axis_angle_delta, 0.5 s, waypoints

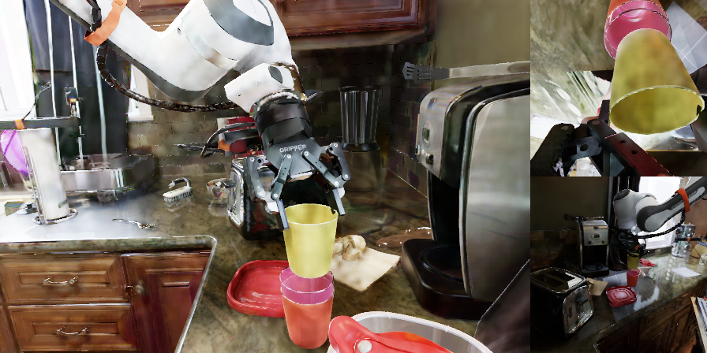R 490 -91 191, -9 -53 -84, 97 -23 4, 77. Camera 231 -399 365, 51 82 -27, 84 -54 -5

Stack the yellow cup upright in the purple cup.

position: -0.4 0.3 -3.0; rotation: 0.94 0.27 0.21 0.9; gripper: 3.7
